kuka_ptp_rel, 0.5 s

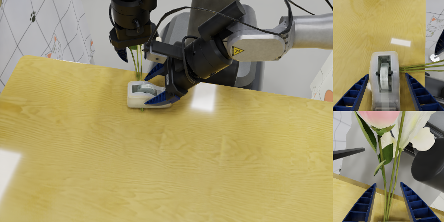R joints -3 -53 58 -135 -20 87 132, 86 -201 21, -6 -5 -100, -44 90 -1, 49. L joints -27 28 -75 -106 13 38 79, 200 -131 43, 20 -71 -68, -96 -26 -1, 71. Camera 640 7 715, -50 -11 -86, -21 98 0

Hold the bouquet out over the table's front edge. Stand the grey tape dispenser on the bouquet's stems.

R: PTP_REL {A1 -6.05, A2 0.66, A3 -6.34, A4 -9.67, A5 -14.32, A6 17.69, A7 3.65}
R: GRIP(50.0)
L: PTP_REL {A1 -4.94, A2 9.46, A3 3.37, A4 -13.62, A5 7.96, A6 5.99, A7 -0.82}
L: GRIP(72.4)
